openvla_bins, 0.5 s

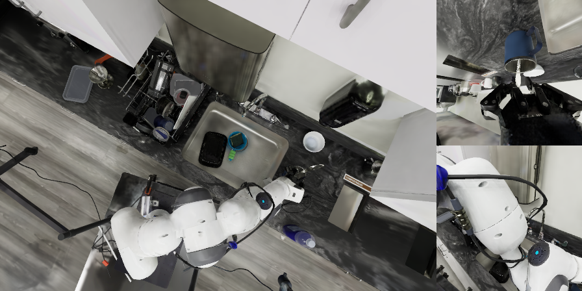R 411 143 1053, 69 -20 69, -41 -90 14, 34. Camera 1346, 0 -16 -99

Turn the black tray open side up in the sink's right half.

128 128 129 128 128 128 97
